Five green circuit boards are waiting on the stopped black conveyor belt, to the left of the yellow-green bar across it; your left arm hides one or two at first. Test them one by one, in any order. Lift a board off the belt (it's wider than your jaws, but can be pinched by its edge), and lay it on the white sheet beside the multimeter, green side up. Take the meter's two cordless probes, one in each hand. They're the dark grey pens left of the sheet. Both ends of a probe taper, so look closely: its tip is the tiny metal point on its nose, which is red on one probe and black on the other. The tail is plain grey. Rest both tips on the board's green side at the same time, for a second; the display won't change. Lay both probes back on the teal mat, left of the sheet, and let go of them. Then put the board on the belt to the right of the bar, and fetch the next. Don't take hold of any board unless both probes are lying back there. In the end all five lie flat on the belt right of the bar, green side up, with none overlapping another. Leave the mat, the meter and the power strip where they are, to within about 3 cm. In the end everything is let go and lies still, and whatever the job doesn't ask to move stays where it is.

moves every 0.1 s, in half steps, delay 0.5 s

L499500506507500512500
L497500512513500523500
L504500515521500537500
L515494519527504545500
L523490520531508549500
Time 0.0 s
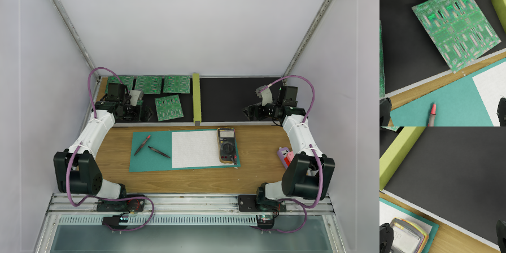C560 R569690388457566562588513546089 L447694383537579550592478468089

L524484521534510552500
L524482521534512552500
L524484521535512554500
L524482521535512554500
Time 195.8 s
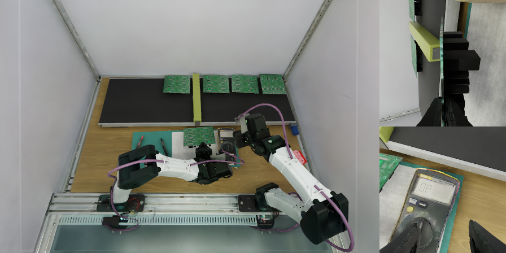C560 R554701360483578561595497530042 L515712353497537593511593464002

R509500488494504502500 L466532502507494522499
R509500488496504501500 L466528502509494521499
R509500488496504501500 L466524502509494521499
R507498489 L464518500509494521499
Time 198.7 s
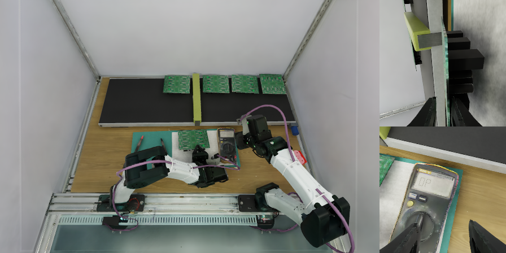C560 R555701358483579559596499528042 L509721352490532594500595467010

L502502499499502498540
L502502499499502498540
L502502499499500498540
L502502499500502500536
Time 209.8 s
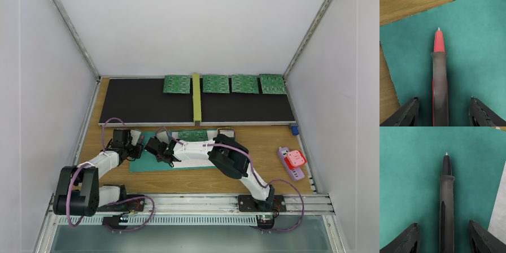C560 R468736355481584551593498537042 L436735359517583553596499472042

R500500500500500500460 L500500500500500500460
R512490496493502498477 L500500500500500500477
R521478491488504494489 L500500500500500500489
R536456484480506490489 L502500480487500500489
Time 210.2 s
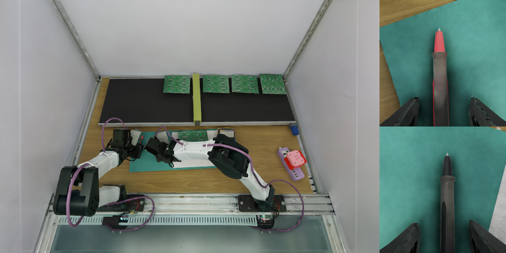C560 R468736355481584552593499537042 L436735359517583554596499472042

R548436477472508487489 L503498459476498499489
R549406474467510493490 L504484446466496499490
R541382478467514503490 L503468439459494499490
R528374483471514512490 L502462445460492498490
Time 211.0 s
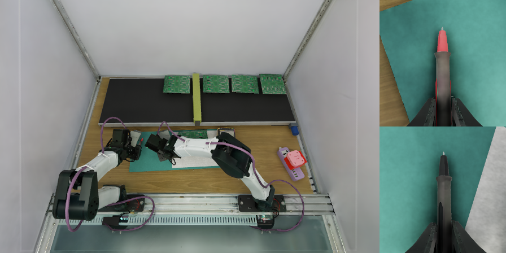C560 R473733353487590541593497536012 L435734355516587547596498472012

R558460477466518514490 L555450482469480493490
R566468474464516513490 L570460486468478492490
R569468471463516511490 L580466488467478490490
R567464472464516513490 L583468489467476488490
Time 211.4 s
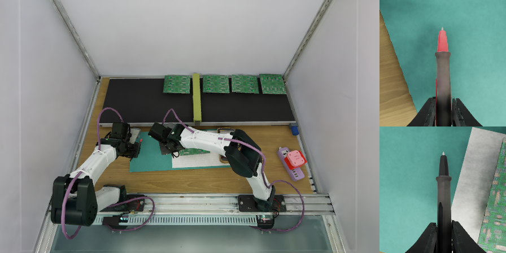C560 R477720352483594530595508529012 L436725352515592536597494477012

R566462468464514513490 L586474483466478486490
R551468470472510509490 L562482482471482489490
R554468468469510509490 L567480478470482488490
R556468468466512509490 L574480475465482487490
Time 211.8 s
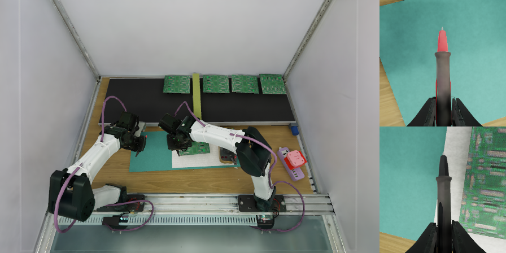C560 R485717351479596517596517520012 L446717353517595527598488482012

R568470467463512508490 L589476474462484487490
R573466476467514510490 L599476473460484485490
R569466481470514513490 L596476470459482487490
R563470483474512515490 L592476468459482487490
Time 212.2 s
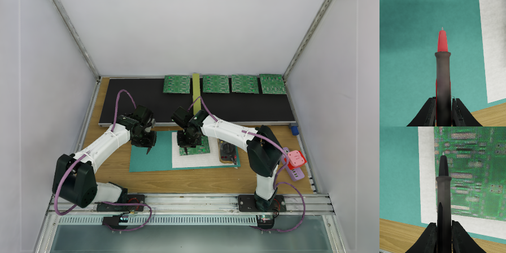C560 R494715351476597506597523511012 L457714353519597518598483490012

R548482490483508514490 L592478478463484486490
R533494494491504512490 L594480487470484485490
R522504498497500510490 L596480496475486484490
R510498500500498510490 L575482495480490488490
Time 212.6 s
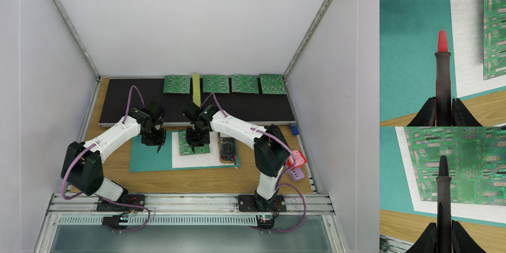C560 R503713350472596495596528499012 L469712352524597506597477498012

R507498505503500510490 L561502493485492491490
R505500506503500508490 L548520493489494493490
R507504502502500506490 L545530495493496495490
R506498501502500506490 L539528495493498495490
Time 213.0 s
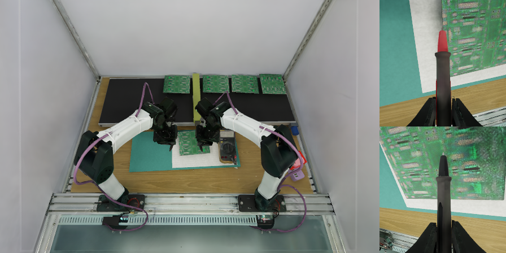C560 R512714351468594489595531490012 L483711352529595496595471507012

R504502499 L525530493493498498490
R502504496500500503490 L514530489493500501490
R503504495 L509530485492500503490
R502500496 L506526485492500503490
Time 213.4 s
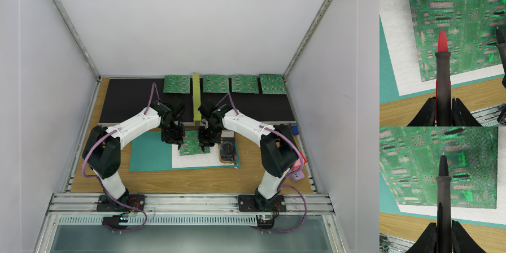C560 R514717352468594489594531490012 L491712353533594493594468511012

R502504493 L505524483492500503490
R501508492498500501490 L500524484492500503490
R503510490 L499526483491500505490
R503510488496500498490 L497522480491500505490
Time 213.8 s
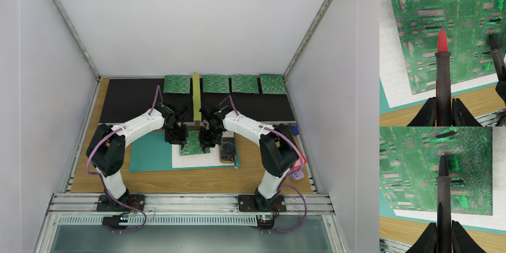C560 R515720352467594490594531489012 L493716354534594494594467511012

R506510485495500497490 L496518478489500506490
R506510485495500497490 L497512480491498505490
R506510485495500497490 L498510481491498505490
R506510485495500497490 L498510481491500505490
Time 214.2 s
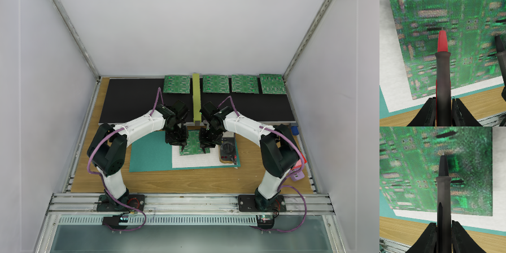C560 R515720352467594491594532490012 L494718354534594494594467511012

R506510485495500497490 L496510482491500505490
R506510485493500498490 L496510482491500505490
R507510487493500498490 L498510481491498505490
R506508488492500496490 L496510482491500505490
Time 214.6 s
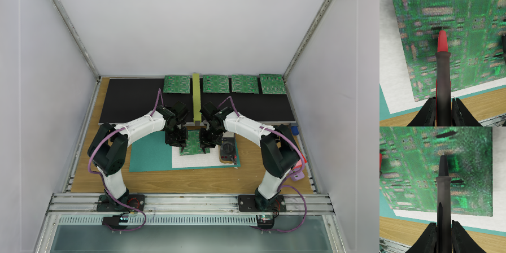C560 R515720352467594491594532490012 L493719354533594493594468511012

R506508488493500495490 L496510482491500505490
R506508488493500495490 L496510482492500503490
R506508488493500495490 L498508484492500503490
R507508489495500497490 L499508486492500503490
R507508489495500497490 L497508487494502502490
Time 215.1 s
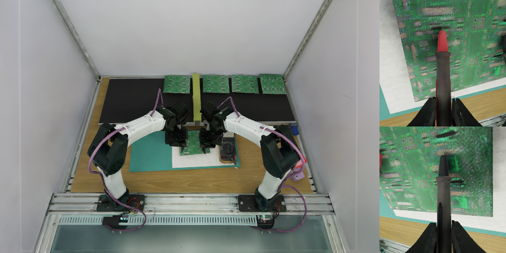C560 R515720352466594491594533490012 L493719354533594493594468511012

R505508491495500497490 L497508487494502502490
R505508491495500497490 L496506488494502502490
R505508491 L496506488494502502490
R507506492 L496506488494502502490
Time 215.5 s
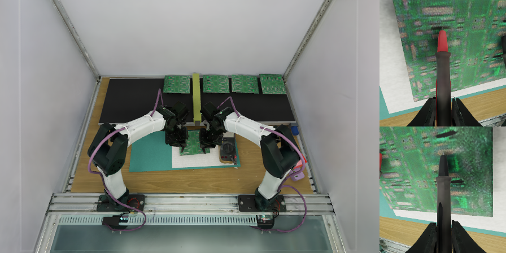C560 R515720352466594491594533490012 L493719353533594493594468512012

R505506493 L497504490
R507506492 L495502491
R505506493 L495500494
R505506493 L493498495
R505506493 L493498495
R505504493 L493498495
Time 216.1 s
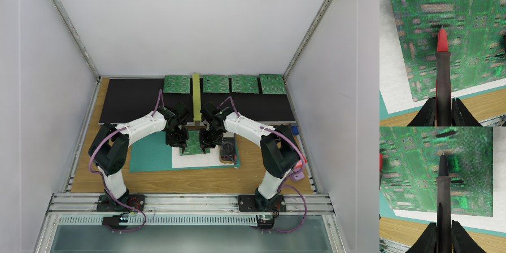C560 R515720352466594491594533490012 L494720353533594492594468512012

R505504493 L493498495
R506504495 L497498505
R506502495 L499496511507498499490
R506502495 L500496513507498499490
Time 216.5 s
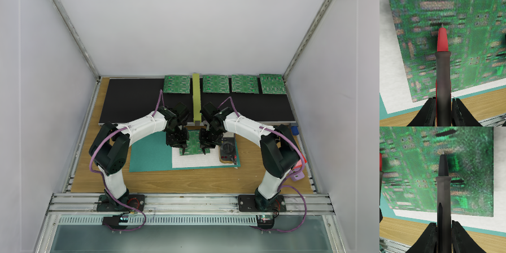C560 R515720351466594490594533490012 L494721352533594491594468512012

R506500495 L500496513507498499490
R505500496 L500496513507498499490
R505500496 L500496513507498499490
R505500496 L500496513507498499490
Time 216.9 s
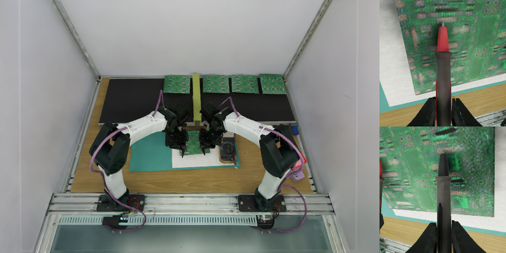C560 R514721351466593490594533490012 L493721350532594487594470512012

R505500496 L501496512507498499490
R506500498 L503496510506498498490
R505500496 L503496510
R505500496 L501496512
R505500496 L503496510
R505500496 L503496510
R505500496 L503496508
R505500496 L501496507
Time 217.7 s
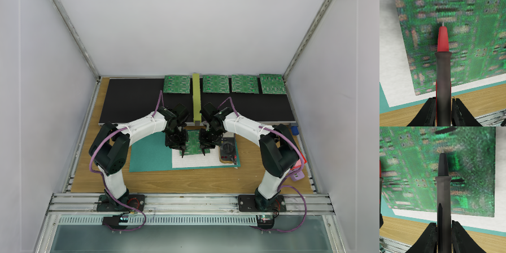C560 R514721351466593489594533490012 L493721350532594487594469512012

R503500498 L502496506
R504500499 L502496506
R503500498 L504496505
L505496503
L505496503
L507496502
L507496502
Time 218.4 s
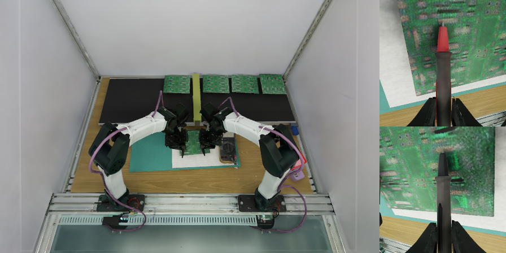C560 R515721351466594489594533490012 L493721350532594488595470513012

R500502503 L507498499
R500504503 L507502499
R500504503 L504502499
R498504501 L504500499
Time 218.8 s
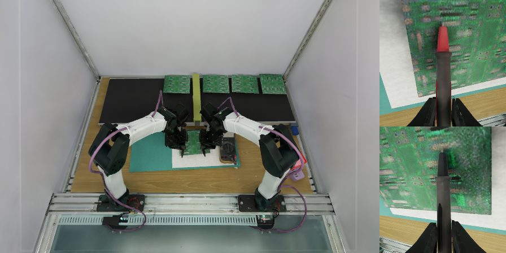C560 R515721350467594488594532490012 L492721351531595489595471513012

R498504501 L504500499
R498504501 L506500498
R500504503 L506500498
R500504503 L506500498
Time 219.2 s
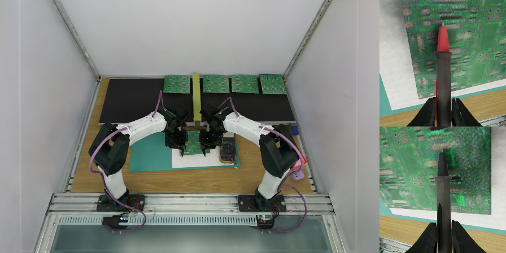C560 R515721350467594488594532490012 L492721351531595490595471513012

R498504501 L504500499
R498504501 L504500499
R498504501 L504500499
R500504503 L504500499
R498504501
R498504501
L498502497
R500504503 L498502497
R500504503 L498502497
L498502497
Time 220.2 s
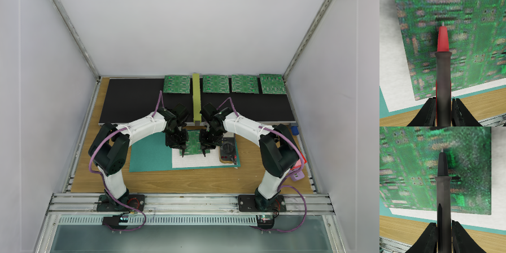C560 R515721350467594488594532490012 L493721351532594490594469513012

L498502497
L496502498
L496502498
L496502498
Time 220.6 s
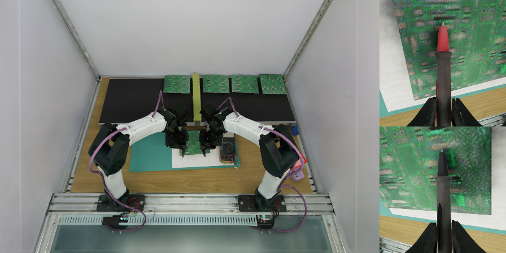C560 R515721350467594488594532490012 L493721351533594490594469512012

L498502497
hold
hold
hold
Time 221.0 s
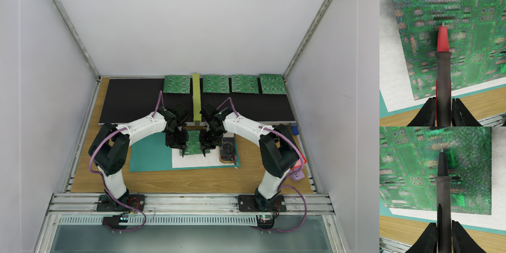C560 R515721350467594488594532490012 L493721351533594490594469512012

hold
hold
R498504501 L500504500
R498504501 L500508500
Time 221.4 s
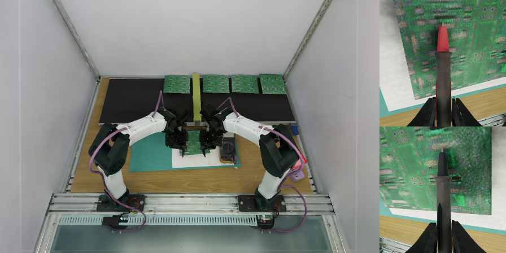C560 R515721350467594488594532490012 L493721351532594490594469512012

R498504501 L500506500
R498504501 L500506503
R498504501 L500506503
R500504503 L500506503
R500504503 L501506502
R500504503 L501506502
R498504501 L501506502
R498504501 L501506502
R498504501 L500506500
R498504501 L501506502
R498504501 L498506501
R500502503 L498504501
R500502503 L500504500
R500504503 L501504502
R498504501
L500504503
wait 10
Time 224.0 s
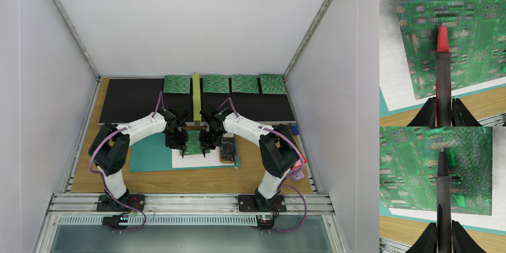C560 R515722350467594488594532490012 L493722351532594489594469512012

hold
hold
hold
hold
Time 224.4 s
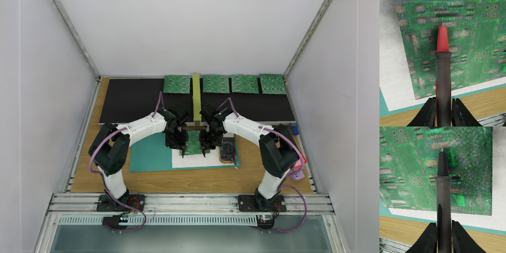C560 R515722350467594488594532490012 L493722351532594489594469512012

hold
L491488495498500504490
L481474489496500508490
L472456494500502510490
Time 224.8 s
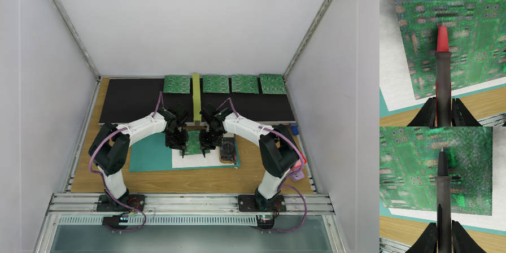C560 R515722350467594488594532490012 L493722351532594489594469512012

L462438497503502513490
R505488493498500497490 L450434517520506510490
R510476484497500492490 L442430540537508504490
R505456493501502492490 L432434546547512501490
R500436503507502489490 L421442539551514503490
R462432532525500496490 L421454532549516504490
R420430563545494508490 L422462531548516506490
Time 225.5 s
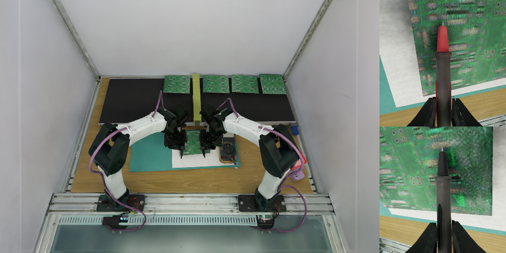C560 R515722350467594488594532490012 L490721350528595488596474512012

R394436578553492519490 L438462531542516505490
R382444580556490522490 L434462532545516505490
R375448580557490524490 L426460532546518507490
R385446577551492529490 L443462527538514503490
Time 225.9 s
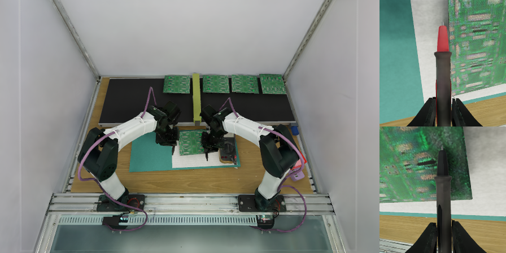C560 R520721346478596483597519487012 L480718354524597502597476504012

R393442574546492533490 L460456527532512502490
R384440573549490530490 L458460528535514503490
R366440572557486527490 L436466522539516505490
R371440569551488529490 L441466519535510503490
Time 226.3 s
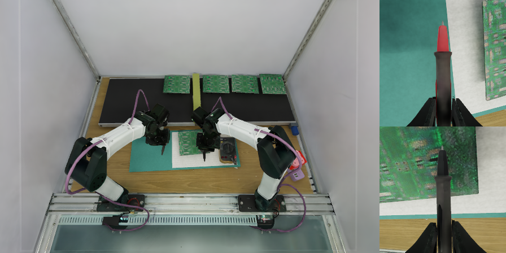C560 R516720346488599493599511493012 L469718356520597515598480494012

R383438561543490532490 L465458523531510501490
R380434564546490530490 L471454531536514500490
R389432567542492531490 L479462524530512499490
R365434565551486529490 L460462524536514500490
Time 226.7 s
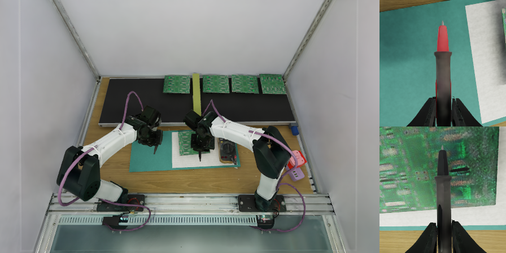C560 R511721348492600503600508498012 L461718358519595525598484487012

R377436554542486531490 L476456524532512498490
R361434556549484530490 L462462532541512501490
R375432555542488533490 L479462529534512498490
R359430557548484531490 L464466536543512499490
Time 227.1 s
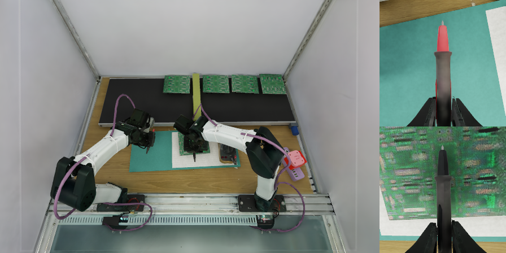C560 R504721349496599514600504504012 L453718359518593533598488482012

R374430550542486533490 L480458536536512497490
R381428550537488534490 L486456534533510497490
R371434546540486535490 L488472530530510499490
R379430547536488536490 L496474524527510499490
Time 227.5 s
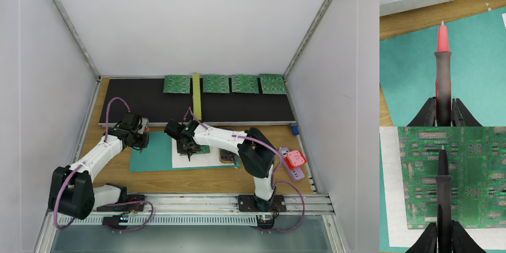C560 R496722351499597526599498511012 L444719360516589543597493478012

R355436545541484536490 L482496519526506500490
R373434542535484538490 L492480522524506499490
R367432544538484539490 L487482526527506499490
R372450537536484536490 L490488520523506500490
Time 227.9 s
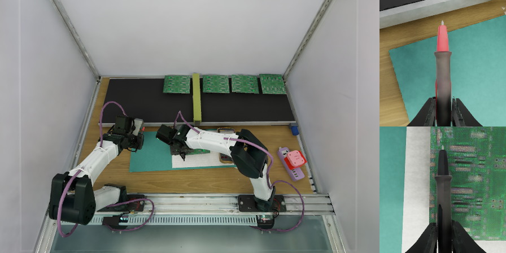C560 R491723352500594534599495515012 L440719362516585549597496476012

R372466535534484534490 L493498513519504498490
R376478526532482534490 L496502508514504499490
R384472527527484535490 L499496511513504497490
R395462529524486537490 L501488512510504497490
